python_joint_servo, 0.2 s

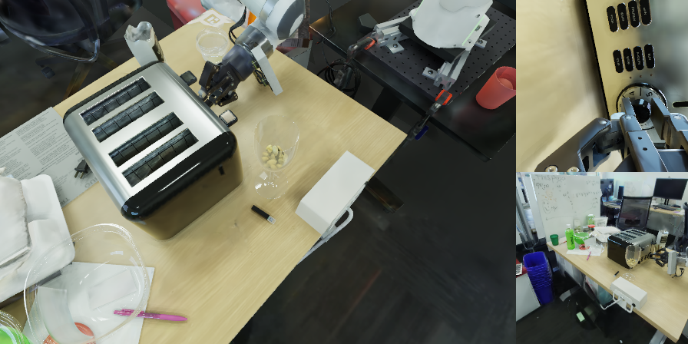R joints -8 53 -22 -119 148 109 -57, 620 -243 58, 95 8 -31, 32 -19 93, 23. Camera 831 204 632, -30 -34 -89, -75 66 1
arm.servo_j([-0.145, 0.929, -0.381, -2.080, 2.587, 1.896, -0.993])
arm.gripper.move(0.023)

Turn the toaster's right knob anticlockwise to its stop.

arm.servo_j([-0.141, 0.935, -0.385, -2.069, 2.585, 1.916, -1.029])
arm.gripper.move(0.000)
